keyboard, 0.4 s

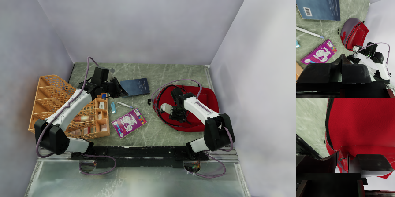R 237 897 393, -4 100 2, 17 -1 99, 28. L -105 736 478, 61 66 45, 69 -71 11, 0. Camera 960, 3 85 52, 100 -3 0

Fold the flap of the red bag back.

R> d1 f11 x4
